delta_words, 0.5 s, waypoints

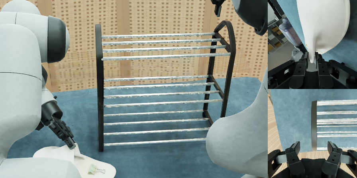R 295 313 993, -2 98 18, -100 -1 -7, 62. L -205 707 833, 61 45 -65, 19 71 68, 15. Camera 779, 0 51 86, 100 0 0

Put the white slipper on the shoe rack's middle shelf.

R right 0 tipaway 0 close 1 L right 1 up 10 near 6 tipnear 2 close 15
